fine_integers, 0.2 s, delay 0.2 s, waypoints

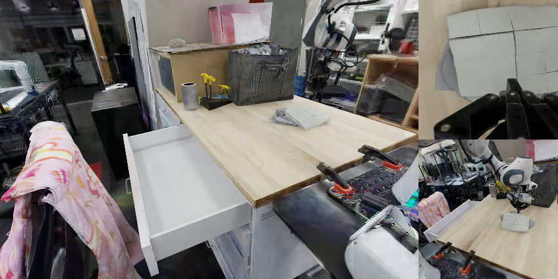R 581 -266 299, 9 14 -99, 2 99 15, 0. Camera -109 564 629, 81 -33 -48, -41 -91 -7
58148,-26552,29908,401,30436,2223,36

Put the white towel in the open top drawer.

58022,-35316,26186,401,30721,2807,0
